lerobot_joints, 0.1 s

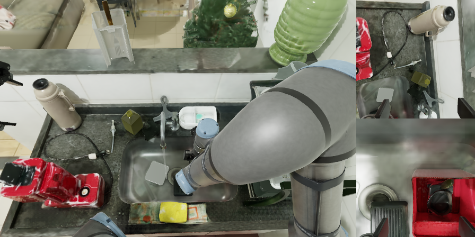R joints -57 -124 -132 -14 90 32, 434 -149 -3, 0 0 -100, 0 -100 0, 88. L joints -45 -53 -111 -87 71 -42, 367 323 536, 46 -1 -89, 88 -11 45, 87. Camera 83 -30 901, 55 -2 -84, -3 -100 1
{"right_j1.pos": -57.4, "right_j2.pos": -124.1, "right_j3.pos": -132.1, "right_j4.pos": -14.0, "right_j5.pos": 90.1, "right_j6.pos": 32.5, "right_grip.pos": 100, "left_j1.pos": -45.3, "left_j2.pos": -52.6, "left_j3.pos": -111.1, "left_j4.pos": -86.7, "left_j5.pos": 70.8, "left_j6.pos": -42.5, "left_grip.pos": 99}

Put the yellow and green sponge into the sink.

{"right_j1.pos": -57.5, "right_j2.pos": -123.7, "right_j3.pos": -132.2, "right_j4.pos": -14.3, "right_j5.pos": 90.1, "right_j6.pos": 32.4, "right_grip.pos": 100, "left_j1.pos": -45.3, "left_j2.pos": -52.6, "left_j3.pos": -111.1, "left_j4.pos": -86.7, "left_j5.pos": 70.8, "left_j6.pos": -42.5, "left_grip.pos": 100}
